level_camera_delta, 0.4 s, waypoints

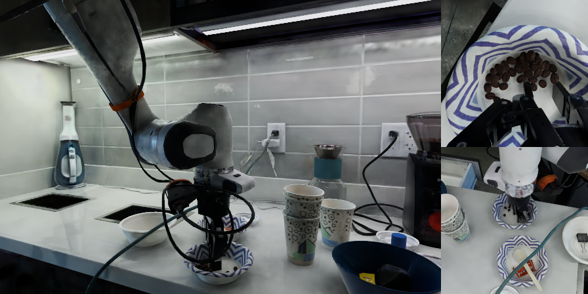R -16 309 560, 0 100 0, -24 0 97, 30. Camera 323, 0 9 100, 100 1 0

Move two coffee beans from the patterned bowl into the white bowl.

R497499499500500500499
